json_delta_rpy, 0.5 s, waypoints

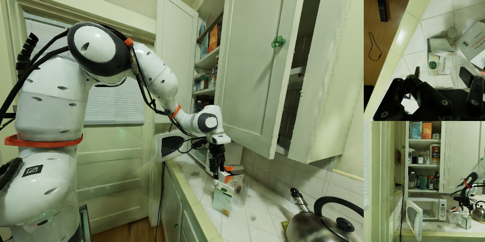R 551 -226 176, 3 -22 -97, 99 12 1, 81. Camera 59 -418 496, 71 69 -13, 70 -71 7

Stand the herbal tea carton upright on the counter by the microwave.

{"arm": {"position": {"x": 11.1, "y": -5.3, "z": -3.3}, "rotation": {"roll": 0.5, "pitch": 0.4, "yaw": 0.7}}}
